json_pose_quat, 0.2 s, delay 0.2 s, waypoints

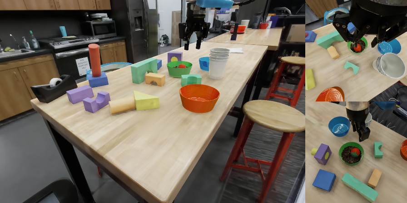R 553 -167 130, -1 5 -100, -29 -96 -5, 59. Camera 151 420 262, 66 -57 -49, -67 -74 -4
{"arm": {"position": [0.553, -0.167, 0.130], "rotation": [0.024, -0.989, 0.144, 0.006], "gripper": 0.059}}

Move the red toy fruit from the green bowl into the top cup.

{"arm": {"position": [0.583, -0.156, 0.094], "rotation": [0.004, -0.995, 0.101, 0.002], "gripper": 0.058}}
